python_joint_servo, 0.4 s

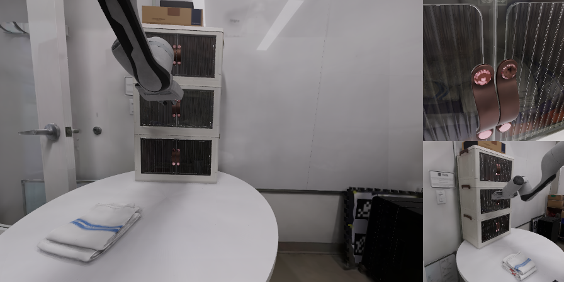R joints -4 39 -3 -82 -92 169 146, 821 -47 432, 81 -30 -50, -34 -94 1, 39. Camera 147 -249 332, 99 -2 -12, -1 -100 4
arm.servo_j([-0.068, 0.683, -0.058, -1.438, -1.610, 2.957, 2.542])
arm.gripper.move(0.039)

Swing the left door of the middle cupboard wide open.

arm.servo_j([-0.105, 0.810, -0.026, -1.285, -1.504, 2.961, 2.413])
